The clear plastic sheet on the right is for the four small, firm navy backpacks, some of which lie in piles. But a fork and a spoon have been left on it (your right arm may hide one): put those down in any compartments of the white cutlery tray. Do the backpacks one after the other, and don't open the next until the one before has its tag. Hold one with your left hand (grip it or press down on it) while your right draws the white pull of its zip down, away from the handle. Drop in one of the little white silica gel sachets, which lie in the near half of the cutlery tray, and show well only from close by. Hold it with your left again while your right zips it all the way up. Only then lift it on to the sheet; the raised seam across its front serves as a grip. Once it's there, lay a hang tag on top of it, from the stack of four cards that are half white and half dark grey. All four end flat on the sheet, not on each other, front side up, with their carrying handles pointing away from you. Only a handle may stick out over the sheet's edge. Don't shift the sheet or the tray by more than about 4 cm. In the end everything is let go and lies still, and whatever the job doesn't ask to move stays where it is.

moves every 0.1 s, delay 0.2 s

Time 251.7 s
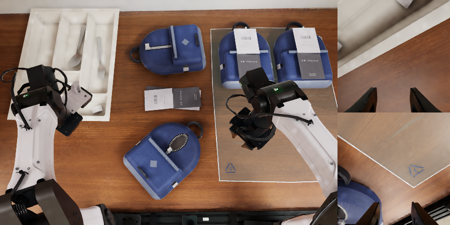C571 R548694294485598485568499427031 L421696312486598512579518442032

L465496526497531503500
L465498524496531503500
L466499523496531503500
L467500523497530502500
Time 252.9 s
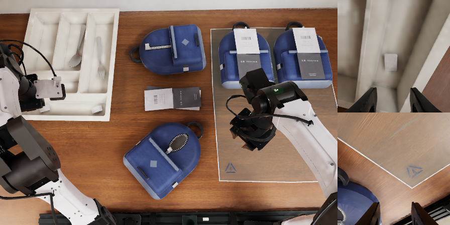C571 R549694294486598485568499427031 L396702330491599507522509403032

L488495506501507501500
L489496506501507501500
L488496507500506501500
L488496506500506501500
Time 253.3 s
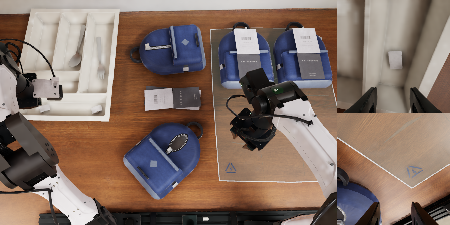C571 R549694294486598485568499427031 L394703331492599507514508401032

L490495505501504501500
L492494503
L493493503
L494493503
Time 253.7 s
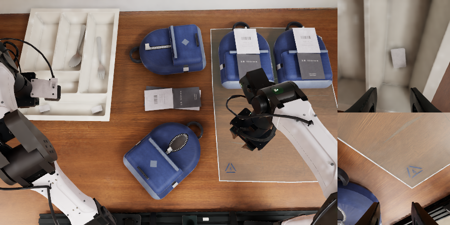C571 R549694294486598485568499427031 L393704332492599506509507401032

L494493503
L495495502
L497498500
hold
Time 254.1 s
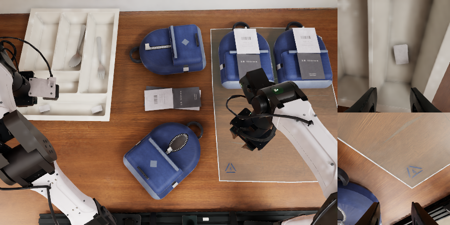C571 R549694294486598485568499427031 L391702333491599508508508401032

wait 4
L502506498498500500500
L503513496495501500500
L503526496495501500500
L503534496495501501500
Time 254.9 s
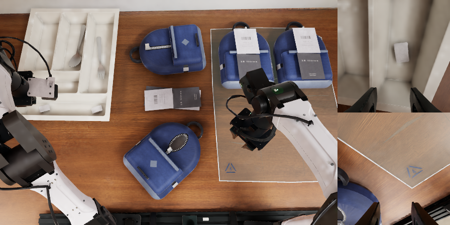C571 R549694294486598485568499427031 L391703333492599507508508401032

L504536494495501501500
L506531491494501501500
L506527492495501501500
L505523493496501501500
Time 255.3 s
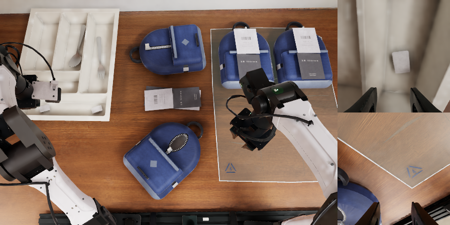C571 R549694294486598485568499427031 L391711333493600506508506401032

L505522493496501501500
L505521493496501501500
L505520493496501501500
L505516493496501501500
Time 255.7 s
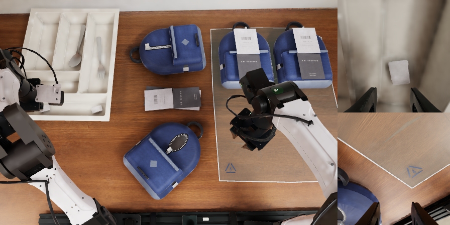C571 R549694294486598485568499427031 L391716333493600505508506400032

L505516492496501501500
L505516493496501501500
L505517493496501501500
L505516493496501501500
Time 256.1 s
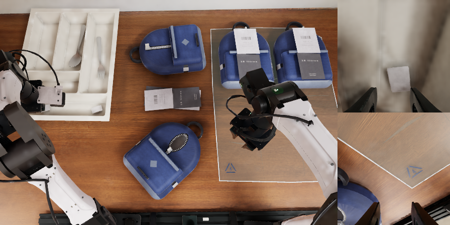C571 R549694294486598485568499427031 L391718333493600505508506400032

L505513492496500501500
L505510492496500501500
L505509493496501501500
L505509493497501501500
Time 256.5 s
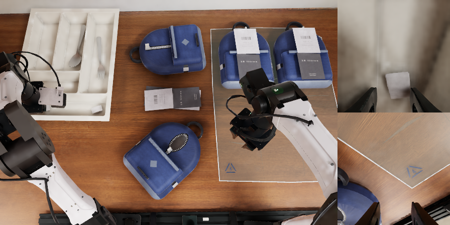C571 R549694294486598485568499427031 L391720333493600505508505400032

L505509493497501501500
L504506494497500501500
L503502498
L503502499
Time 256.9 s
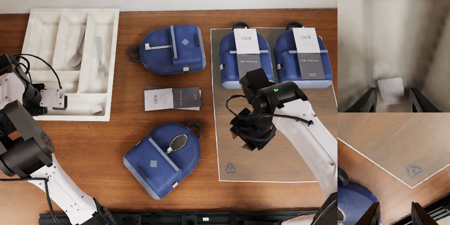C571 R549694294486598485568499427031 L391722331492600503508504400032

L503502499
L503502499
L503502499
L503502499499500499479
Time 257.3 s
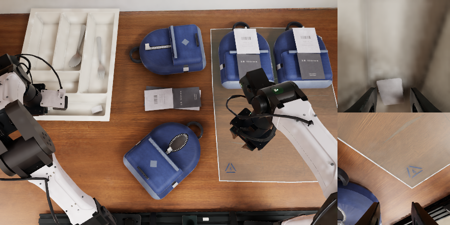C571 R549694294486598485568499427031 L391722331491600502507503400032

L503502499499500499479
L502502499499500499490
L502501499500500500492
L502501499500500500492
